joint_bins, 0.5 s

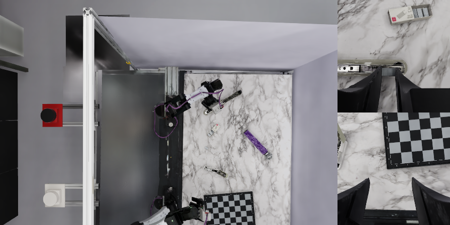R joints 26 34 43 -49 20 16, 195 -262 192, 79 1 -62, 2 -100 1, 67. L joints 29 90 48 -50 56 81, 258 315 73, 38 -73 -57, -81 -56 17, 21. Camera 52 286 1995, -3 0 -100, 100 1 -3

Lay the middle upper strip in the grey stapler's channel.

128 128 128 128 128 128 205 128 128 128 128 128 128 46
